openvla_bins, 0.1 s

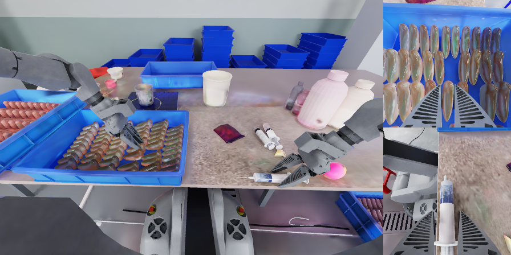R 332 192 590, -50 67 55, 6 -61 79, 56. L -231 76 684, 42 71 57, 3 61 -79, 27. Base. Camera 532, 0 -79 -62

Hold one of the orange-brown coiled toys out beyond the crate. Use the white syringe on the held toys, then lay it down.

128 128 128 128 128 128 33 128 128 128 128 128 128 0 128 128 128
